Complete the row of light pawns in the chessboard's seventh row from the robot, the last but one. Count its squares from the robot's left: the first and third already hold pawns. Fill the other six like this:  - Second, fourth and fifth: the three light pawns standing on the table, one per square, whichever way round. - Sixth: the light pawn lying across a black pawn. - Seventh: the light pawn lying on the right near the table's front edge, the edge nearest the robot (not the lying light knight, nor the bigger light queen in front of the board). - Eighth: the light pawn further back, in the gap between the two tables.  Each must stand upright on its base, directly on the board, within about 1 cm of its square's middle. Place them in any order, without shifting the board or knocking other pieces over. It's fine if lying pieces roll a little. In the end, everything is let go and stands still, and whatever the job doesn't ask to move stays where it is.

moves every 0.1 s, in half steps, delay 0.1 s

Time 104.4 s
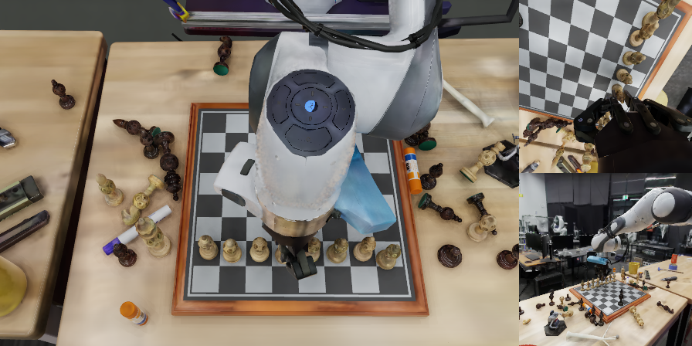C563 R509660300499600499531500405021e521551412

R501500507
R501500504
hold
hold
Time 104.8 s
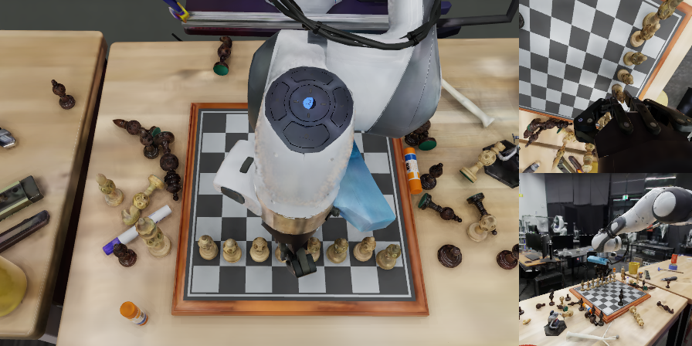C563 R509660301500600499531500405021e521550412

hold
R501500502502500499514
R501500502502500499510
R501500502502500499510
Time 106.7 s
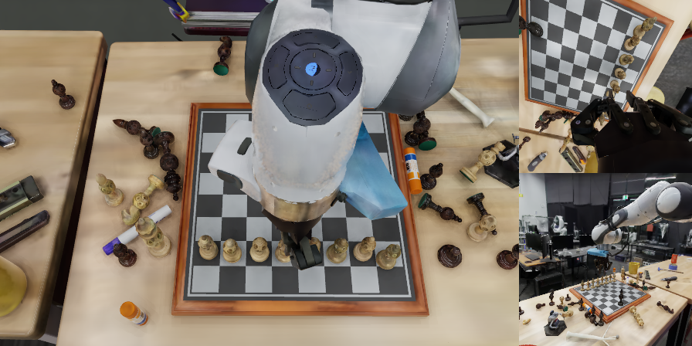C563 R509642300501600500531500405043e522547416

R497436503500500503540
R496486501501500502532
R494512500501500502523
R495518497501500502513
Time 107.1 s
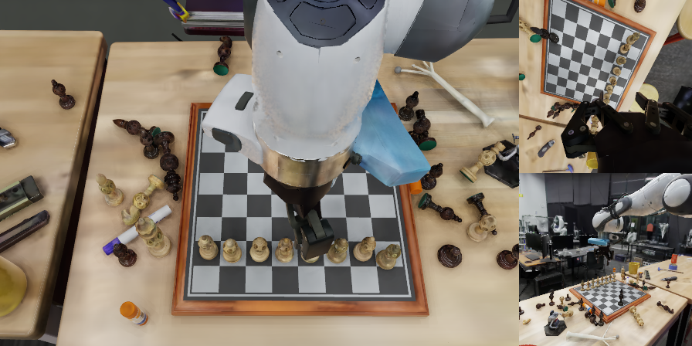C563 R510632301501600500531499405080e522544420

R493516495
R493514495
R493508495
R495502494
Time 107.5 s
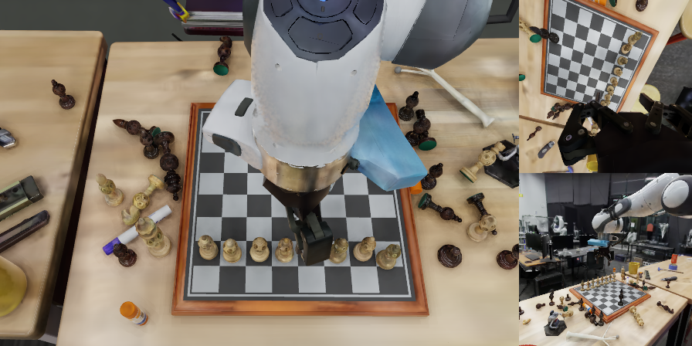C563 R509634302501600501531501405084e522545419

R496498493
R499496493
R499498493
R499498496
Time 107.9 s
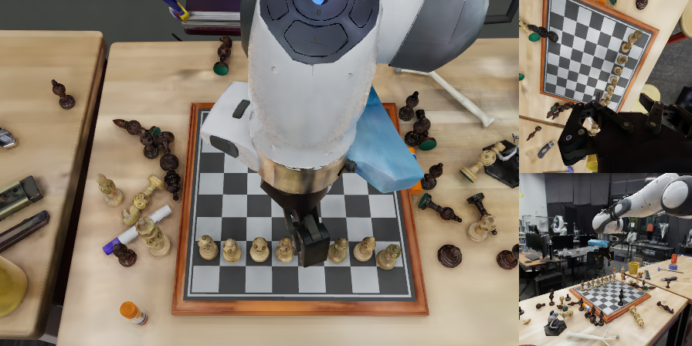C563 R509634301501600500531500405084e522545419

hold
hold
hold
hold
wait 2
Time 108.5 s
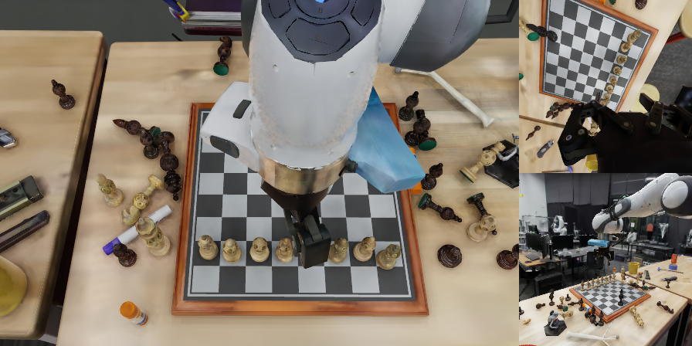C563 R509634301501600500531500405084e522545419

hold
hold
hold
hold
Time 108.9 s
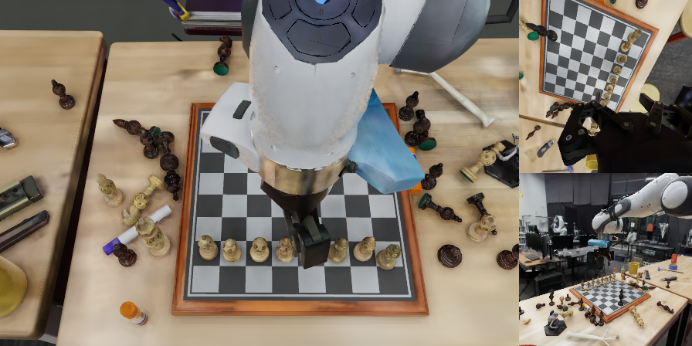C563 R509634301500600500531500405084e522545419

hold
hold
hold
hold
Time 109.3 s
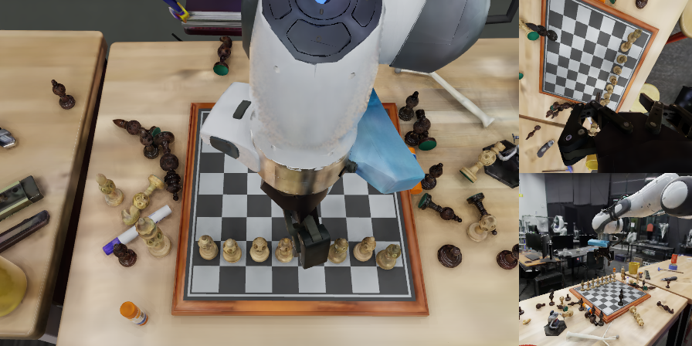C563 R509634301500600500531500405084e522545419

hold
hold
hold
hold
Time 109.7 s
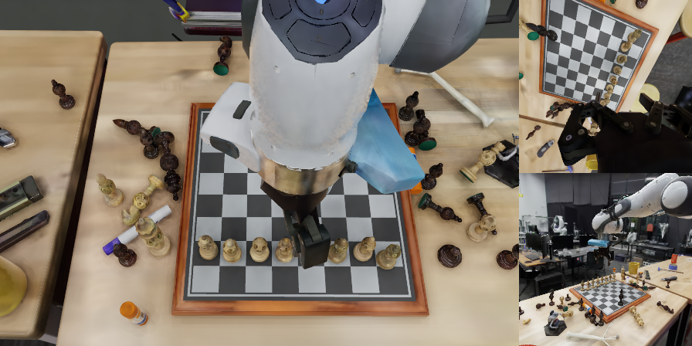C563 R509634301500600500531500405084e522545419

done
